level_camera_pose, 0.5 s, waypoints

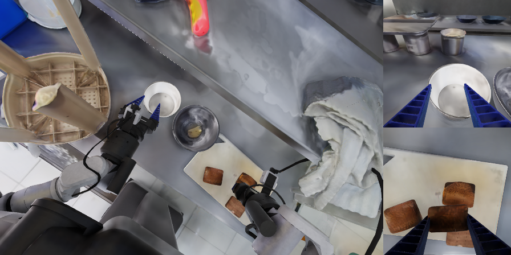R 321 672 -103, 20 94 26, 85 -3 -52, 62. L -27 639 200, 43 26 87, 90 0 -44, 58. Camera 760, 18 97 17, 98 -18 0
R580668224520594526585497448062 L493660300543526587590500456058

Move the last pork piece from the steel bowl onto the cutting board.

R589673214520595524577500436060 L493660300543526587590500456059
